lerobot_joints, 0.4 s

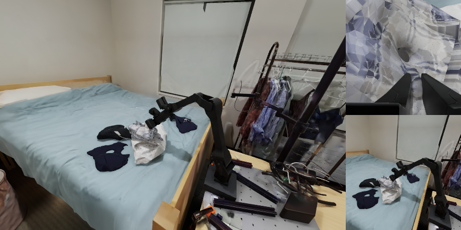R joints -19 115 79 -13 -17 -9, 507 -122 159, 70 6 -71, -2 -99 -11, 7. Camera 77 513 599, 35 -84 -41, -90 -43 9
{"j1.pos": -19.0, "j2.pos": 114.7, "j3.pos": 79.2, "j4.pos": -12.6, "j5.pos": -16.8, "j6.pos": -9.0, "grip.pos": 8}

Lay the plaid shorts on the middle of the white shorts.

{"j1.pos": -18.7, "j2.pos": 114.9, "j3.pos": 78.9, "j4.pos": -12.7, "j5.pos": -16.4, "j6.pos": -8.8, "grip.pos": 0}
